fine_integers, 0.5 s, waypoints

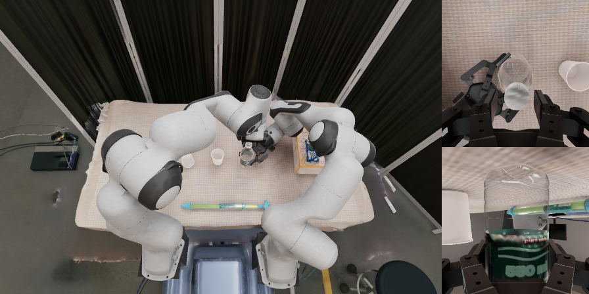R 400 -104 79, -66 71 -24, -73 -68 1, 58. L 401 -104 238, 0 0 -100, 0 100 0, 40. Camera -163 -2 1200, 48 2 -87, 6 -100 1
39981,-10350,7942,-19729,8607,15458,5842,40137,-10435,23826,-58,-31397,-11,3987

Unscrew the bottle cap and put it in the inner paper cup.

40004,-10380,7909,-19729,8633,15448,1804,40148,-10439,23871,1815,-31345,-54,1
